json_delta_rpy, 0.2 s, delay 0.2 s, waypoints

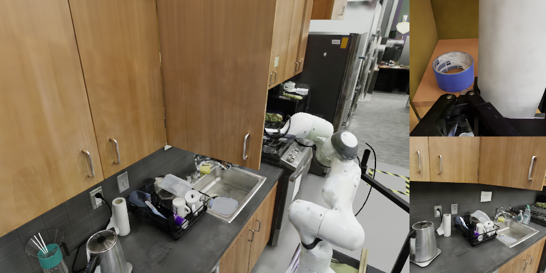R 673 -103 659, 95 0 -31, -1 -100 -4, 61. Camera -61 814 1038, 54 -73 -42, -81 -59 0

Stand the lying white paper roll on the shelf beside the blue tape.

{"arm": {"position": {"x": 4.8, "y": -7.8, "z": 22.2}, "rotation": {"roll": -2.1, "pitch": -1.8, "yaw": 1.0}, "grip": 0.24}}
